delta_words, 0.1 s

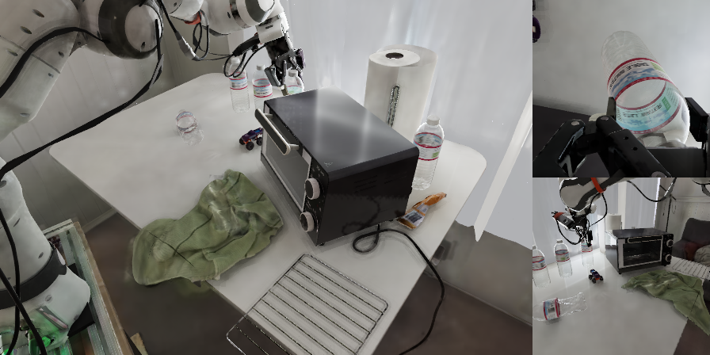R 49 456 1003, 28 96 -7, 72 -16 68, 63. Camera 608, -5 62 78, 100 7 0

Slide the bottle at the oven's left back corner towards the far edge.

R left 6 up 12 away 16 ccw 5 close 40
